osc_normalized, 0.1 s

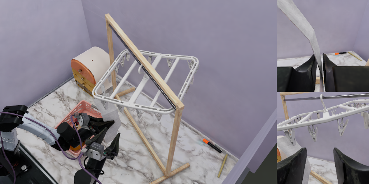R 270 -181 462, 85 29 43, 32 -95 0, 50. L 374 -55 307, 89 -27 36, -34 -93 12, 12. Camera -86 -638 1371, 48 43 -76, 67 -74 0

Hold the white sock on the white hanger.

[0.000, 0.000, 0.000, 0.000, 0.000, 0.000, -0.13, -0.001, -0.054, -0.010, -0.023, 0.000, -0.006, 1.00]
